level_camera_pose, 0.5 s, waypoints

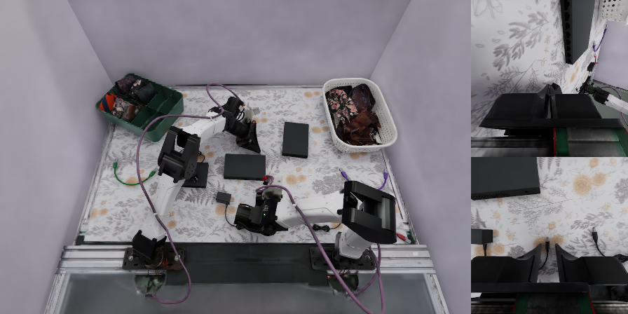R 92 924 347, 11 70 71, 99 -1 -15, 30. L 71 928 600, 75 66 -3, 61 -72 -33, 0. Camera 950, -2 85 52, 100 2 0
R523731337511570571599499485030 L518732400575566497561428467000

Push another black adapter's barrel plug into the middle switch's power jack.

R522733336510571570599501484030 L518733398575566497561428467000
